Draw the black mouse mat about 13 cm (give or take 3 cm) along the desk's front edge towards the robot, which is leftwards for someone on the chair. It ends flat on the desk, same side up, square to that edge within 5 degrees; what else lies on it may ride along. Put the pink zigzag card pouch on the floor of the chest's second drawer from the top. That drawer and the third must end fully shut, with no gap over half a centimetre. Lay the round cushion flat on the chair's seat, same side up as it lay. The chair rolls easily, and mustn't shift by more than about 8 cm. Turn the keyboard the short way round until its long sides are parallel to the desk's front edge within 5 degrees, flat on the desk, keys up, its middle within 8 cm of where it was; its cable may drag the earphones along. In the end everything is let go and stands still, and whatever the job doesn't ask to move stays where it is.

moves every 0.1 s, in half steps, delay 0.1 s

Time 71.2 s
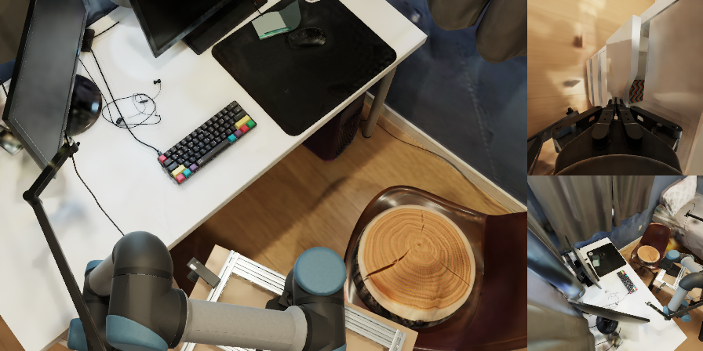C567 R400945323465587534441451565001

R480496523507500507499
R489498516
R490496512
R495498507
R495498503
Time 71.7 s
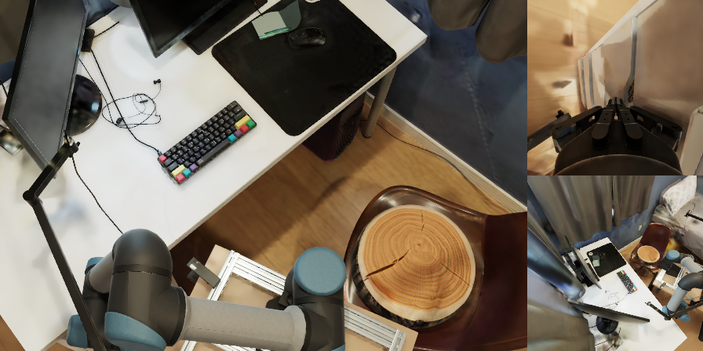C567 R398945326463585537443448563001

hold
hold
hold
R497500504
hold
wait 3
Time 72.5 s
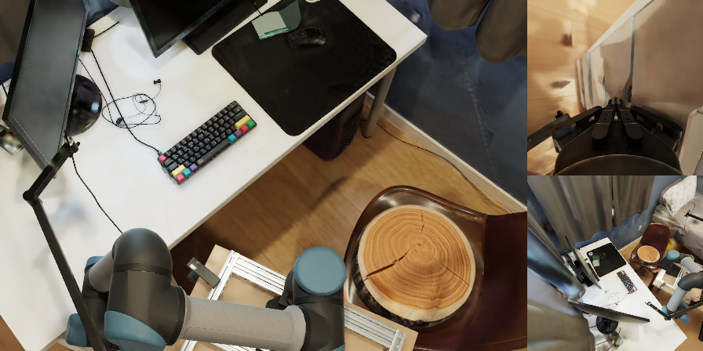C567 R397944326463585537443448563001

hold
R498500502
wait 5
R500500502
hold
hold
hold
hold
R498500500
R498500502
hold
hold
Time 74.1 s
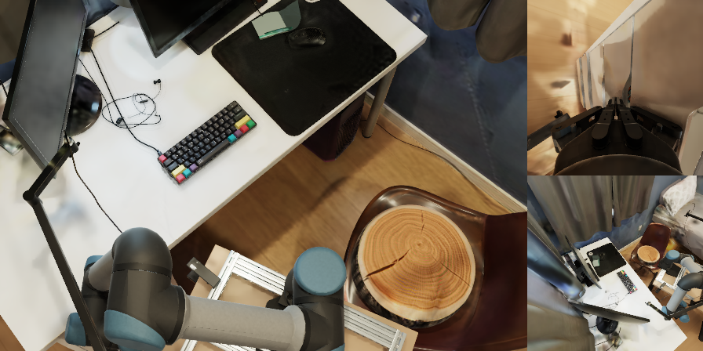C567 R397945327463585537443448563001

hold
hold
R508496491498500500514
R516494480495500495500
R528490467490500490507
R534488459484500485495
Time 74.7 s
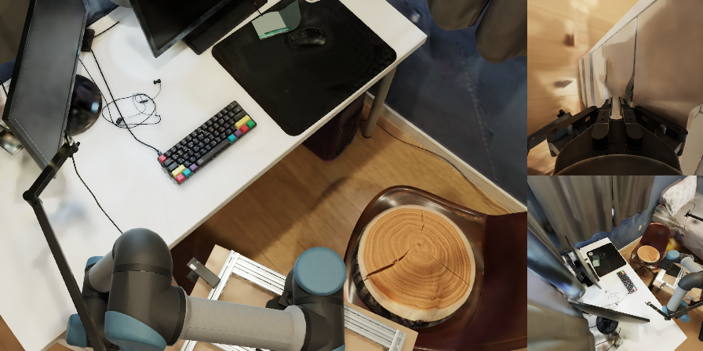C567 R399944325465587535442450564014

R531486463486500487509
R524486470488500490514
R518486477490500490527
R518484477488500490515
R516484479488500488527
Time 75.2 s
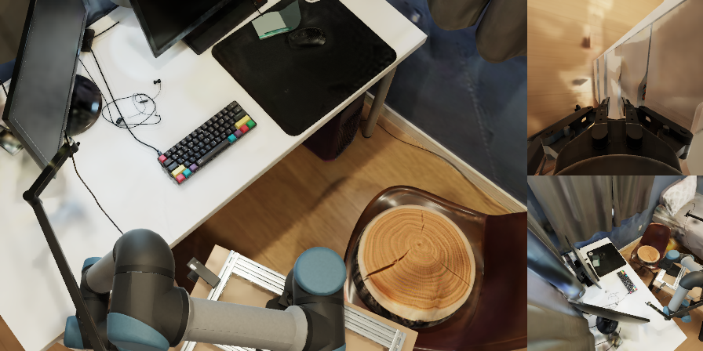C567 R405942318474593526437463569031

R514484478488500490515
R516484479488500490527
R518484479488500490515
R515484482490500490523
R513486484492502490511
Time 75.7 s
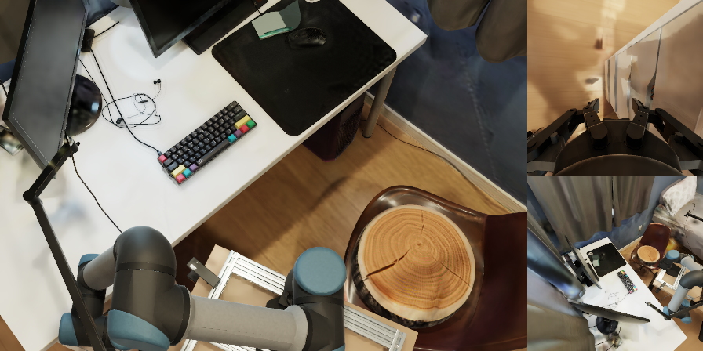C567 R409940314482597517434475571066

R506490491495502495509
R501494496
R498496500
R498496500
R498496500
